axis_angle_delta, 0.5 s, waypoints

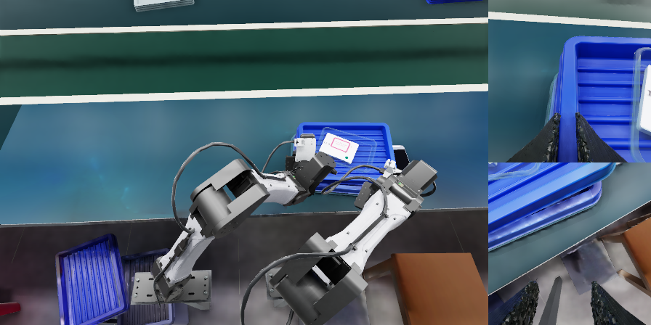R 177 -366 132, 36 -23 -91, -53 -85 1, 44. L 385 -212 75, 90 -14 -42, -11 -99 9, 14. Camera -100 -16 846, 50 -1 -86, -3 -100 -1

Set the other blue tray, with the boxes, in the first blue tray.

right position: 0.0 0.1 0.0; rotation: -0.31 -0.78 -0.54 0.4; gripper: 4.5
left position: 0.1 -0.3 -1.1; rotation: 0.76 0.06 -0.65 1.6; gripper: 0.0
